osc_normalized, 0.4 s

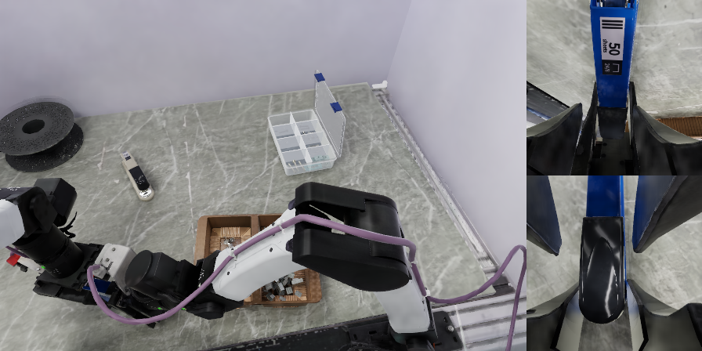R 153 180 19, 34 74 -58, 91 -42 0, 38. L 166 220 61, -9 -16 -98, 91 -42 -2, 49. Camera -137 -12 711, 62 -11 -77, -18 -98 0

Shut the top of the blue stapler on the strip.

[0.000, 0.000, 0.000, 0.000, 0.000, 0.000, 0.31, -0.006, -0.012, -0.072, 0.000, -0.006, 0.002, 0.00]
